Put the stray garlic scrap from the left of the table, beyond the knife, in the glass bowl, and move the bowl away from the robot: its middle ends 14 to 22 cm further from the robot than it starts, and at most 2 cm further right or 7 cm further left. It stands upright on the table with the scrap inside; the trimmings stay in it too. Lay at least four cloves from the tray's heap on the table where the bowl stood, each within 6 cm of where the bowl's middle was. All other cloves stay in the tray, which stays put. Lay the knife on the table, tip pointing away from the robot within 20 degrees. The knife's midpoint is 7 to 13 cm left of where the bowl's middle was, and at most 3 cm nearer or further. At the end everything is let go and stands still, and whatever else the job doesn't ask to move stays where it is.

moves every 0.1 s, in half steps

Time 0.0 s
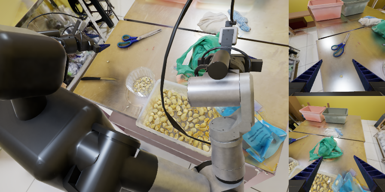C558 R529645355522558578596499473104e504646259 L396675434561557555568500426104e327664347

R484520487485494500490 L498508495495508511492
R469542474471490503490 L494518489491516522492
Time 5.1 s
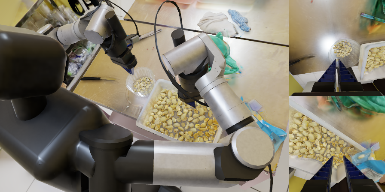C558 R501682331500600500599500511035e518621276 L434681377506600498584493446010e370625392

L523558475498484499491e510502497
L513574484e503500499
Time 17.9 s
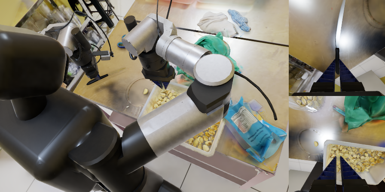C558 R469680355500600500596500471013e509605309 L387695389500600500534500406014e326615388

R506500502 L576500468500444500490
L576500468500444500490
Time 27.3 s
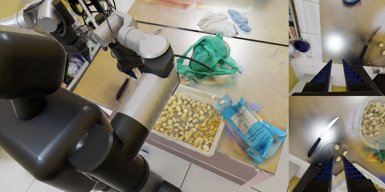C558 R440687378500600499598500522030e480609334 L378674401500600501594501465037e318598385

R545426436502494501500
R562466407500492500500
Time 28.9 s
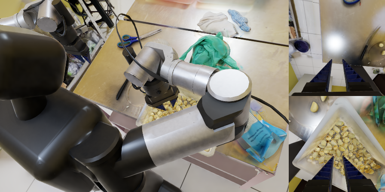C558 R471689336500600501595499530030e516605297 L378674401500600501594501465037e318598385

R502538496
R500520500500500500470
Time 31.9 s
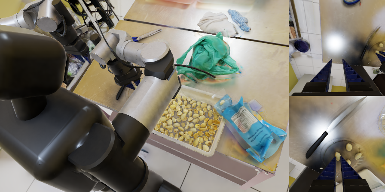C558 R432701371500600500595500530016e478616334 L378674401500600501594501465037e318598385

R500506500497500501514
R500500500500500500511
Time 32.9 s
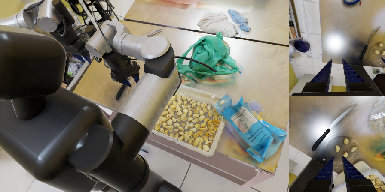C558 R433688370500600499595500530028e480609334 L378674401500600501594501465037e318598385

R529390492
R556404480
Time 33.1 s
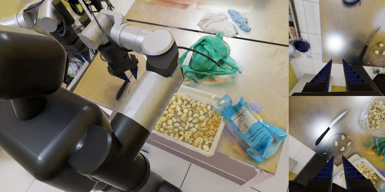C558 R437677369500600499595500530028e484603333 L378674401500600501594501465037e318598385

R584436463
R596462455
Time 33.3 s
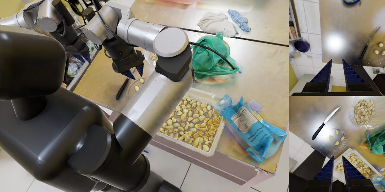C558 R446671365500600500595500530028e492599327 L378674401500600501594501465037e318598385

R584480459e569468442
R563486467e550468451
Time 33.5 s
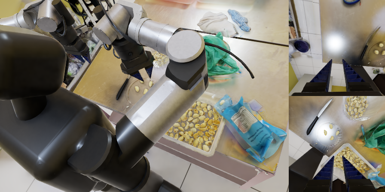C558 R454669361500600500595500530028e499597322 L378674401500600501594501465037e318598385

R535494484
R509500495
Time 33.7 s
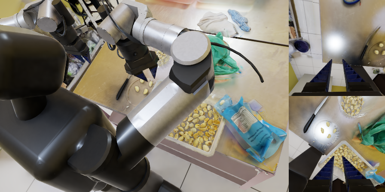C558 R457668360500600500595500530028e501595319 L378674401500600501594501465037e318598385

hold
hold
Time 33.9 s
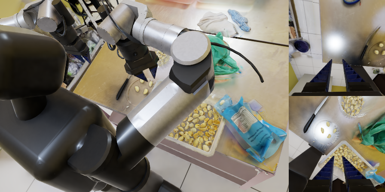C558 R457668360500600500595500530028e501595319 L378674401500600501594501465037e318598385

hold
hold
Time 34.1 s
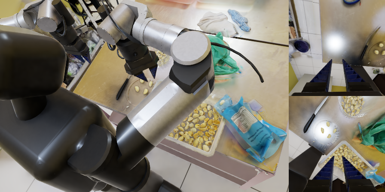C558 R457668360500600500595500530028e501595319 L378674401500600501594501465037e318598385

hold
hold
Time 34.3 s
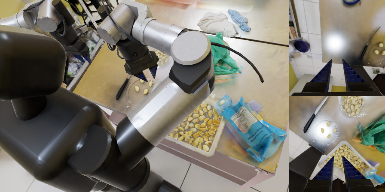C558 R457668360500600500595500530028e501595319 L378674401500600501594501465037e318598385

hold
hold
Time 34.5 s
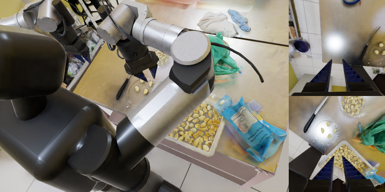C558 R457668360500600500595500530028e501595319 L378674401500600501594501465037e318598385

hold
hold
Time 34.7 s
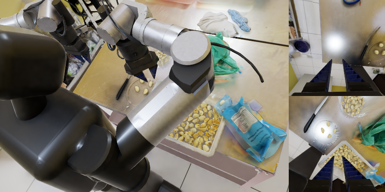C558 R457668360500600500595500530028e501595319 L378674401500600501594501465037e318598385

hold
hold
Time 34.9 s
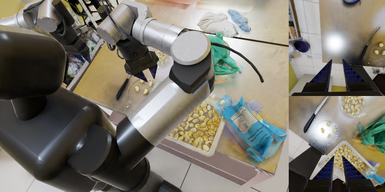C558 R457668360500600500595500530028e501595319 L378674401500600501594501465037e318598385

done
